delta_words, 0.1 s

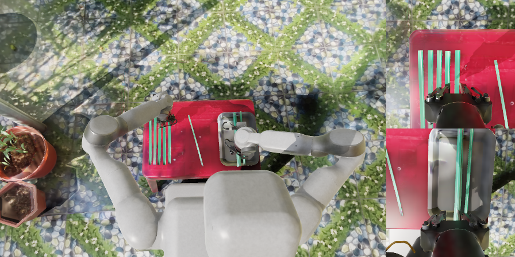R 204 1351 283, 0 100 -1, 100 0 8, 28. L -152 1402 451, -1 100 -1, 100 1 6, 24. Camera 1433, -1 96 29, 100 1 0

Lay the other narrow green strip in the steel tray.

R left 26 down 8 away 13 ccw 1 close 1 L left 22 up 24 away 1 tipaway 0 open 1
